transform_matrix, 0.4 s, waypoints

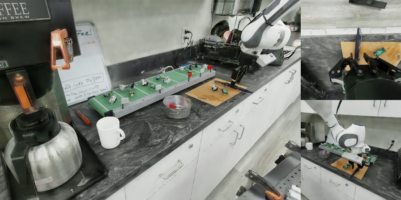R 547 -208 43, 17 3 -99, -15 99 0, 48. Camera 46 625 425, 75 -45 -49, -52 -86 -1
matrix: -0.974 -0.152 0.170 0.547 -0.149 0.988 0.030 -0.208 -0.172 0.004 -0.985 0.043; gripper: 0.048

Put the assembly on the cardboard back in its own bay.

matrix: -0.916 0.027 0.400 0.579 0.024 1.000 -0.014 -0.129 -0.401 -0.003 -0.916 0.082; gripper: 0.054
